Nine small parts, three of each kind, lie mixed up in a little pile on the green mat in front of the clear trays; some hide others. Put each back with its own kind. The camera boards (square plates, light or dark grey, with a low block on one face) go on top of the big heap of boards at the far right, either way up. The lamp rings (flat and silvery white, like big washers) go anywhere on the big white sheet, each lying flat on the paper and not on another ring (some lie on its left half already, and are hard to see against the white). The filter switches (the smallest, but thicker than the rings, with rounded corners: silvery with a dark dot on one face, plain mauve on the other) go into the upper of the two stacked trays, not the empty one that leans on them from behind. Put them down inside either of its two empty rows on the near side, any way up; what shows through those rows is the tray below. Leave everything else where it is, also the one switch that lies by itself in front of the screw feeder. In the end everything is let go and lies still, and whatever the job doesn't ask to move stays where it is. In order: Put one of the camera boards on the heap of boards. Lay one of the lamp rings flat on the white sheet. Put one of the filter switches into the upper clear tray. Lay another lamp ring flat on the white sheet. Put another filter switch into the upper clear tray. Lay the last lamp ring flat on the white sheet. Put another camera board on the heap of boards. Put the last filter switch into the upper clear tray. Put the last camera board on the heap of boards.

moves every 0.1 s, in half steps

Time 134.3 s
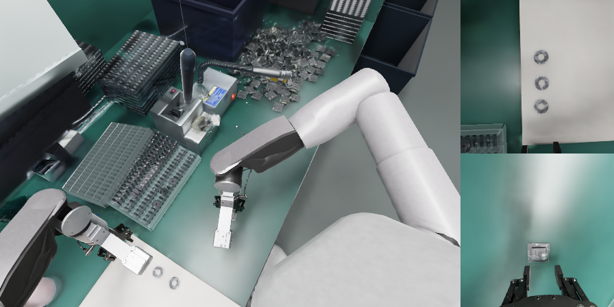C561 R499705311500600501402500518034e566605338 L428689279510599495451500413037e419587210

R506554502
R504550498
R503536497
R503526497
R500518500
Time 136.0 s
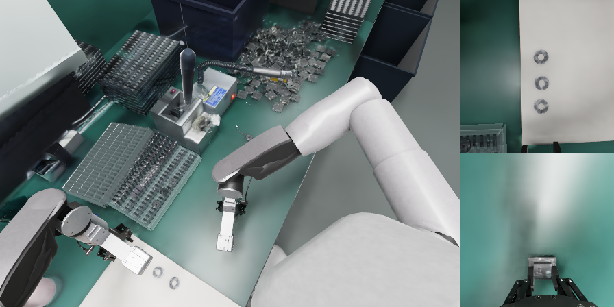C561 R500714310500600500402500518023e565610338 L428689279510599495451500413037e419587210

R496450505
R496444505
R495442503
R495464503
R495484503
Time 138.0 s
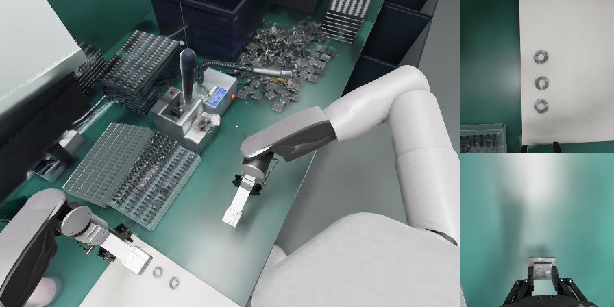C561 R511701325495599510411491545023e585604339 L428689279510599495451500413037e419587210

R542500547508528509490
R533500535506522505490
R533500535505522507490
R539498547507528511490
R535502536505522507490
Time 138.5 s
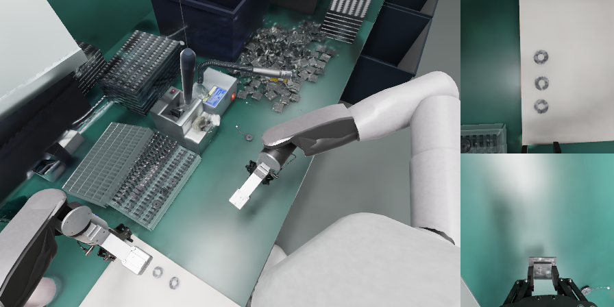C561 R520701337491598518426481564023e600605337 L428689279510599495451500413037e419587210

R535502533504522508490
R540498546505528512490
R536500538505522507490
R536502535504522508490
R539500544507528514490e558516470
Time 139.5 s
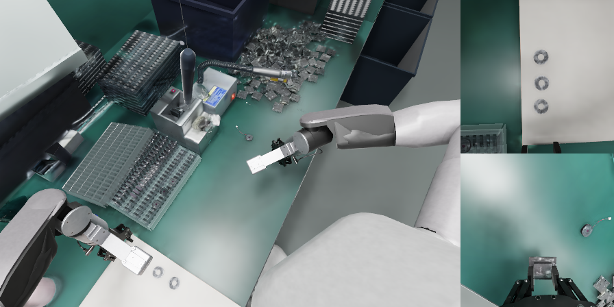C561 R537700357483593532462464585023e622608325 L428689279510599495451500413037e419587210

R542500547504526514490
R538502539504520511490
R540502540504522511490
R542500547503528515490
R540500540502520510490
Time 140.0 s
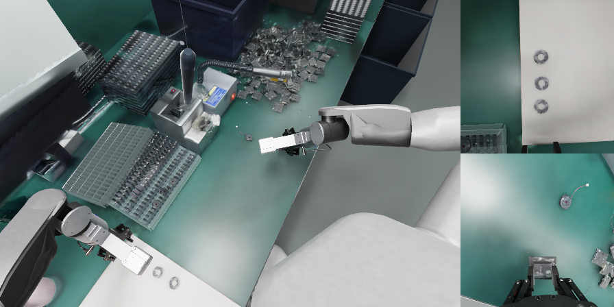C561 R545699367479590539485458590023e629606319 L428689279510599495451500413037e419587210

R540500540504520511490
R542500550505526517490
R540502540504520511490
R538500539503520513490
R540498549503526518490
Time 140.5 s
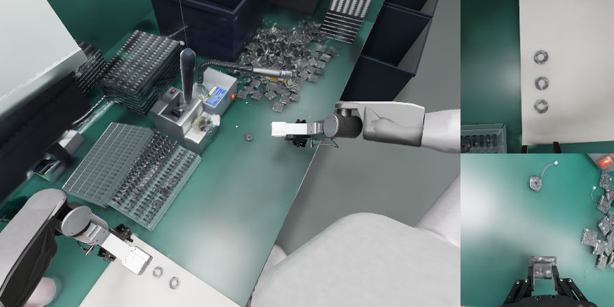C561 R553698377475586545508456589023e634604315 L428689279510599495451500413037e419587210

R538500539502520510490
R533502535501520511490
R531500544502526520490
R543500555505530522490
R541504551502530523490
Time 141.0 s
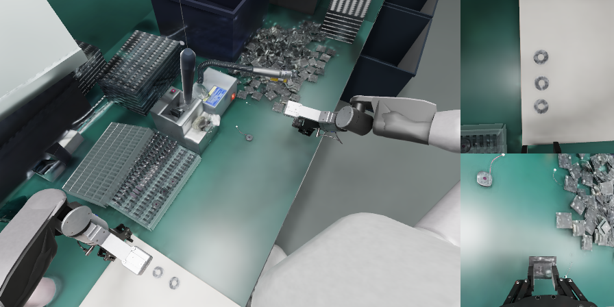C561 R561697389471580553535458583023e636603312 L428689279510599495451500413037e419587210

R536504548501530524490
R532502547501528524490
R531504551501528524490
R531506557501528524490
R522508565500520518490
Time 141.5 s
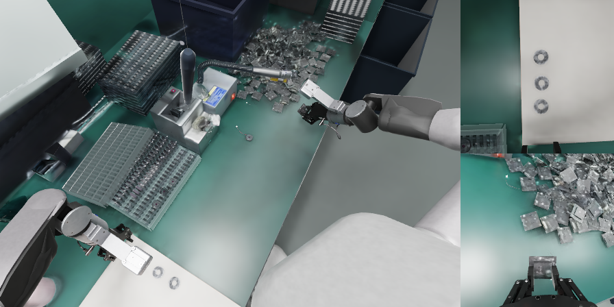C561 R567697402467572561563469571023e635604313 L428689279510599495451500413037e419587210

R517508571501514514490
R512506574501514514490
R508504548501508508490
R493506546500508510490e482528516
R483508559499512514490e471538523
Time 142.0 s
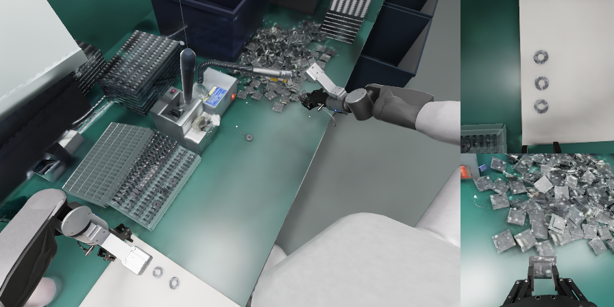C561 R568697418465568565573477564023e630608318 L428689279510599495451500413037e419587210

R482516566499516517490
R488516540500510510490
R479510542500510510490
R471510554497512516490
R462508565499514520490
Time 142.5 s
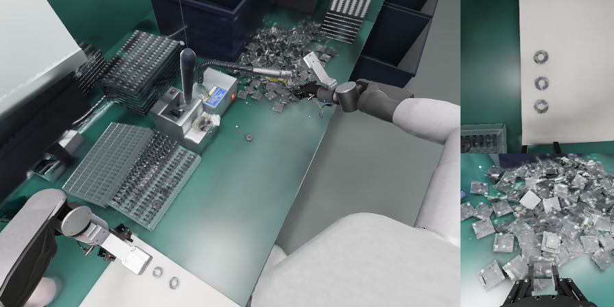C561 R563700431464564568583488555023e621616325 L428689279510599495451500413037e419587210

R476504545501510511490
R473506543501510514490
R470508556501514521490
R474510541500510516490
R482516529499504504490
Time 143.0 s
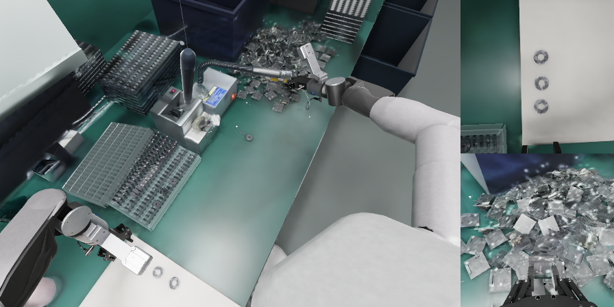C561 R557701442462559571588499547023e609624329 L428689279510599495451500413037e419587210

R485520531499502502490
R479524535
R479530532
R488520518500500500514
R495508506501500498512
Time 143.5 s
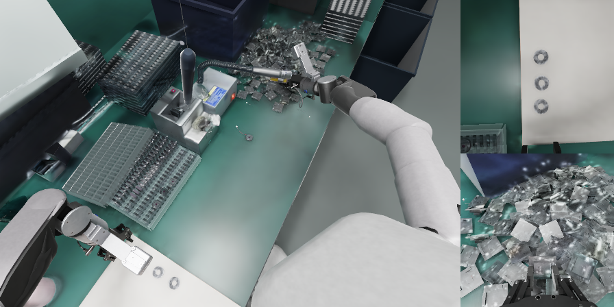C561 R553706449462559571588501547029e596629332 L428689279510599495451500413037e419587210

R503500503501500498509
hold
hold
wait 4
R507480485
R514458470
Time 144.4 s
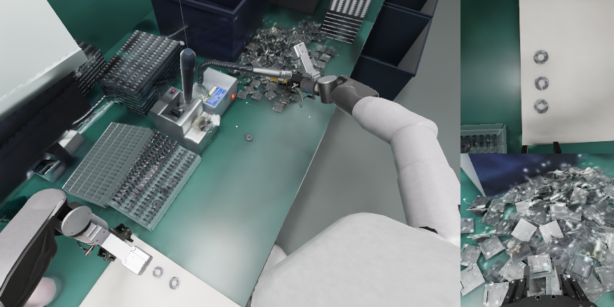C561 R554704447462559571588500547034e600628331 L428689279510599495451500413037e419587210

R523444465
R523444465e581470473
R512464479e546488481
R506488492
R501504496
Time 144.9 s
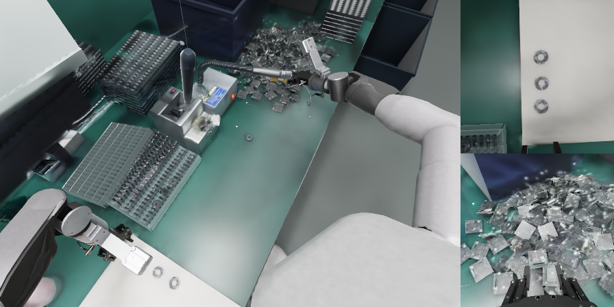C561 R557695442462559571588500547034e613622328 L428689279510599495451500413037e419587210

hold
hold
hold
hold
hold
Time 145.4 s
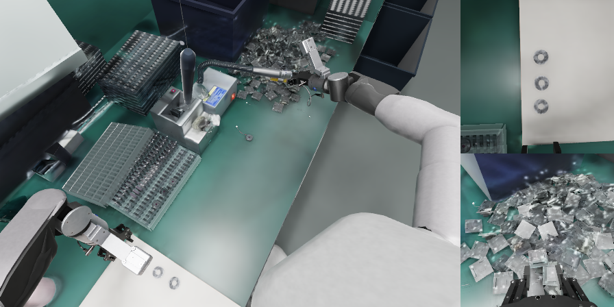C561 R557695442462559571588500547034e613622328 L428689279510599495451500413037e419587210

hold
hold
hold
hold
hold
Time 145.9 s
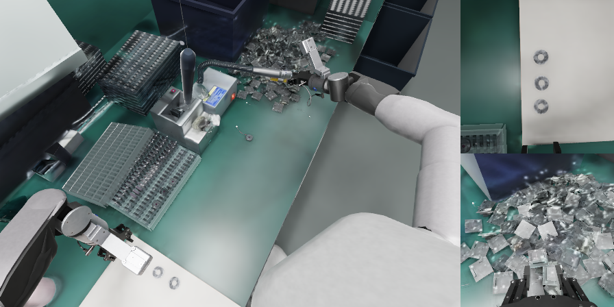C561 R557695442462559571588500547034e613622328 L428689279510599495451500413037e419587210

hold
hold
hold
hold
hold
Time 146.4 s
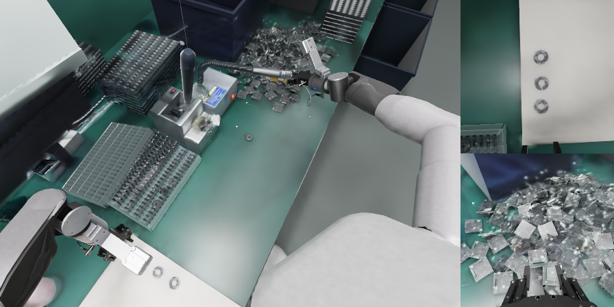C561 R557695442462559571588500547034e613622328 L428689279510599495451500413037e419587210

done
